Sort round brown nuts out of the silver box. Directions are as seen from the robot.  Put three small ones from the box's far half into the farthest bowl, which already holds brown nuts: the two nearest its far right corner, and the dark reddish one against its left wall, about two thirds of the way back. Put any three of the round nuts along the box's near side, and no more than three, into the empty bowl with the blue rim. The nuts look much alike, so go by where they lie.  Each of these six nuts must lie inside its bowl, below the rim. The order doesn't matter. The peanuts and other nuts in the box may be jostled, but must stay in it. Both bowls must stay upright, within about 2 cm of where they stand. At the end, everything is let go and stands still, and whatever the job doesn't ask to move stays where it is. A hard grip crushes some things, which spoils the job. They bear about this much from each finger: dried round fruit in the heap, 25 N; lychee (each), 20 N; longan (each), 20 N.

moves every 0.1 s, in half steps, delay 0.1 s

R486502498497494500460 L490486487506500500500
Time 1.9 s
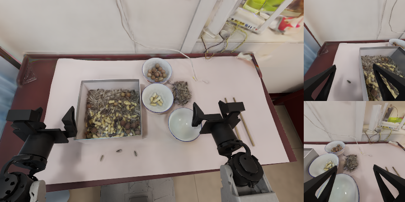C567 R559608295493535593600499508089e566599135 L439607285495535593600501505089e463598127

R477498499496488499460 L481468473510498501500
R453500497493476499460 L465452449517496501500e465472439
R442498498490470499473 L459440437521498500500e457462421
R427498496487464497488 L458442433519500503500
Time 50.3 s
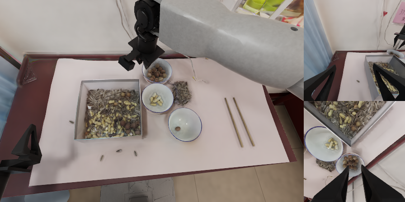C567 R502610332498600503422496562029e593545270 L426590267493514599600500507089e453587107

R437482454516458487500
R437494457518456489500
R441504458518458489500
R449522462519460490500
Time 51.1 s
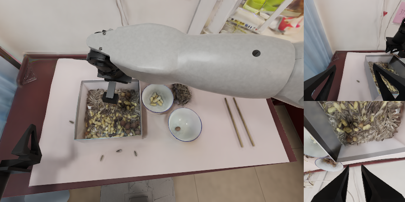C567 R482617320502594533400499508029e584546273 L426590267493514599600500507089e453587107

R494604479510474498500e501580459
R507596477505482497500
R507570485503488497500
R501532498501494498500e499538476
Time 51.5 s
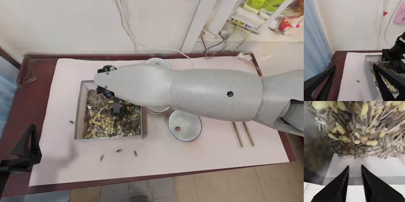C567 R481633316498592538400500494029e583556268 L426590267493514599600500507089e453587107

R499508510e499538476
R504516498
R509530484
R506522487
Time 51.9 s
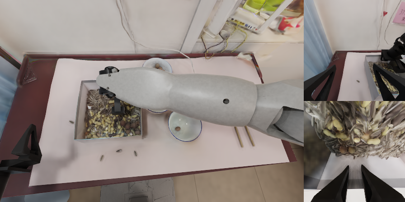C567 R480634319496591540400499493029e583560265 L426590267493514599600500507089e453587107

R504508495e501512490
R503504497e501510493
hold
R504504498
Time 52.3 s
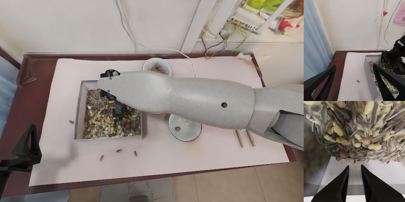C567 R481636318496592540400499493029e583562264 L426590267493514599600500507089e453587107

R504504498
R504504498
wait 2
R503506497
R504512495
R504512495
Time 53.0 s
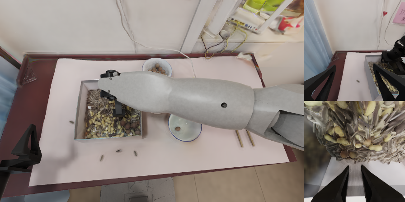C567 R481637317497592539400500493029e583563263 L426590267493514599600500507089e453587107

R504512495e503518484
R504512498e503520484
R502514494
R507514495
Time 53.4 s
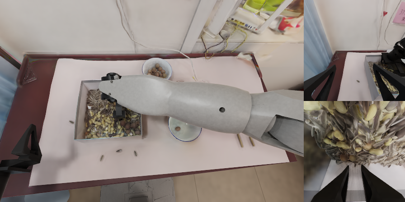C567 R481639317497592539400500493029e583565261 L426590267493514599600500507089e453587107

R506510500
R506508502
R503512500
R503514500e500516487
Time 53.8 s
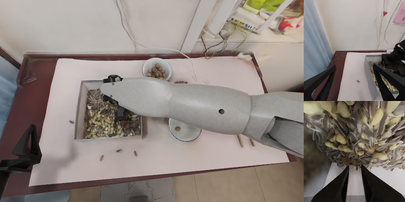C567 R482640316497592539400500493029e584566261 L426590267493514599600500507089e453587107

R500512500e500516487
R500516494
R500516497
R501514498
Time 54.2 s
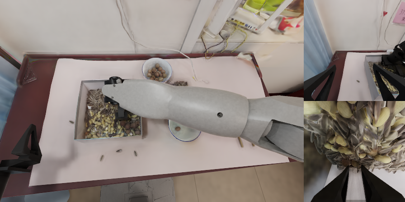C567 R483642317497592540400500493029e584568259 L426590267493514599600500507089e453587107

R500500500
R500500500
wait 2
R500502500500500500495
R500502500502500501495
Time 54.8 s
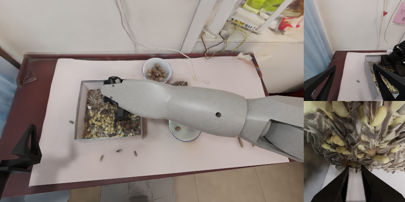C567 R482642317497592540400500492028e583568259 L426590267493514599600500507089e453587107

R500502500500500500494
R500500500500500500494
R499498502502500501494
R500498500502500501494
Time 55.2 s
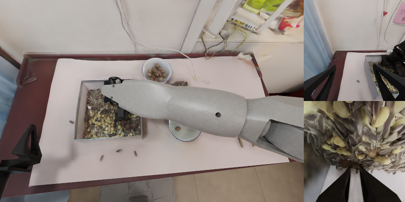C567 R482642317497592540400500492019e583568259 L426590267493514599600500507089e453587107

hold
hold
hold
hold
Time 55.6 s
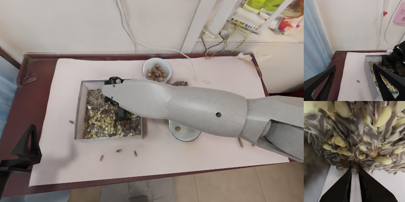C567 R482642317497592540400500492016e584568259 L426590267493514599600500507089e453587107

hold
R500492500497500500500
R500482500
R501474498497500500515
R500466500500500500515
R500466503500500500509
R502468501
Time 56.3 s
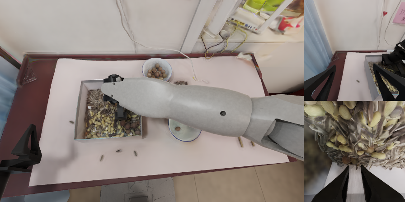C567 R482638316497592539400500492029e585567260 L426590267493514599600500507089e453587107

R503486500
R502502501
R500510500
R502510501
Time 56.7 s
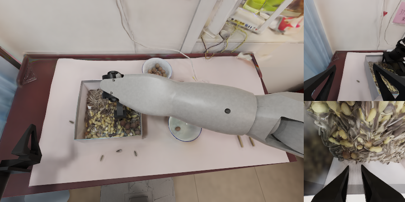C567 R482636316497592539400500492029e585566260 L426590267493514599600500507089e453587107

R502506501
R500504500
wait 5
R500508500
R498512499
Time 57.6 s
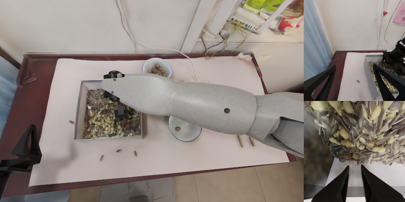C567 R483637317497592539400500493029e585566260 L426590267493514599600500507089e453587107

R498514499
R497514497
R494514498
R496512499
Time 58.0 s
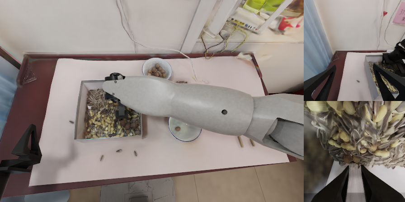C567 R483640317497592539400500493029e585567260 L426590267493514599600500507089e453587107

R496512499
R497512500
R497508500
R498510499
